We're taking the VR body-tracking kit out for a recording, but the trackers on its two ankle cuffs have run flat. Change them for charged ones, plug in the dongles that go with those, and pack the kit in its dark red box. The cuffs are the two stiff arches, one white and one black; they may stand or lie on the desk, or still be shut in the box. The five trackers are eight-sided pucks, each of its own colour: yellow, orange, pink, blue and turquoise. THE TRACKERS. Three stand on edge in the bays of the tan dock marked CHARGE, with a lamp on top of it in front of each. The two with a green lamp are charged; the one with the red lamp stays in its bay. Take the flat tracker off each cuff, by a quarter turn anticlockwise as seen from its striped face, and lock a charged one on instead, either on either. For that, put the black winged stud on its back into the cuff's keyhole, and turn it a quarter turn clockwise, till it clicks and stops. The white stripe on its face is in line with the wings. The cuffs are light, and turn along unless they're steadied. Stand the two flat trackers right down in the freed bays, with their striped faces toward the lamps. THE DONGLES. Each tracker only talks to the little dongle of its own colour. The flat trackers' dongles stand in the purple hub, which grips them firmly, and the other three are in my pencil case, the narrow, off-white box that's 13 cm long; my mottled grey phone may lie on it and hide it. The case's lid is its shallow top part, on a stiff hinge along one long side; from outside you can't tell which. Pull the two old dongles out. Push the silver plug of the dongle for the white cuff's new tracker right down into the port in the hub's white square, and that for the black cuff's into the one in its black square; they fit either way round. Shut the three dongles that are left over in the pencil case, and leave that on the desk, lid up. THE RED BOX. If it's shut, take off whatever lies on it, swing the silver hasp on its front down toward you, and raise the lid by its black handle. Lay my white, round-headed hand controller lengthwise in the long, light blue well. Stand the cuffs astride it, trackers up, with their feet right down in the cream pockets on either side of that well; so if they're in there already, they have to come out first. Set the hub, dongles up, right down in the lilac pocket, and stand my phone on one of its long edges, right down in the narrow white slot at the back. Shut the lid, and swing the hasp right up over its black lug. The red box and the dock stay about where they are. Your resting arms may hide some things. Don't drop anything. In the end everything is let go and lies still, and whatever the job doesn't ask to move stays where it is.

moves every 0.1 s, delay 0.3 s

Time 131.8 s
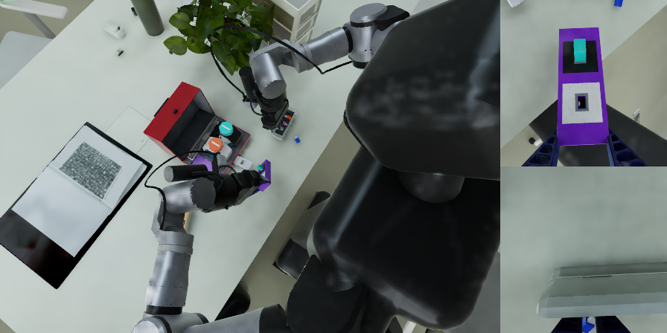C574 R533723347515599493545500589012e577636368 L518695289560574531558434547040e476629206

R500500500
R500500500500500500490
R495499502
R498500502
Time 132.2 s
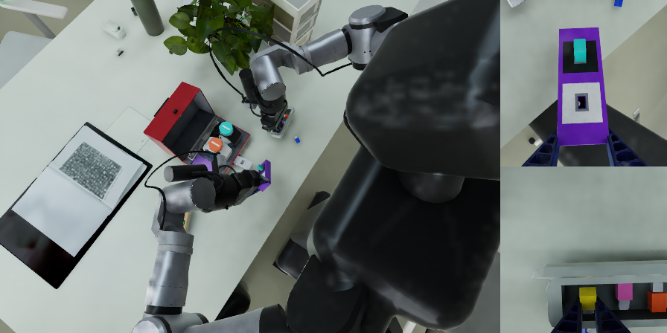C574 R533726346515598492544500590013e577636368 L518695289560574531558434547040e476629206

R500500502
R500501502
R500502502
R501502502
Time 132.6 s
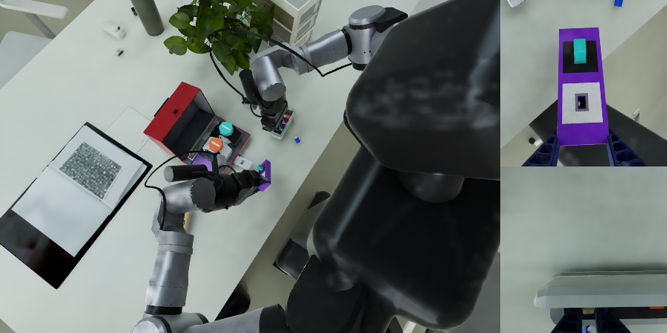C574 R532725346514599493544500590013e577636368 L518695289560574531558434547040e476629206

R501503501
R502504501
R502504501
R502504501
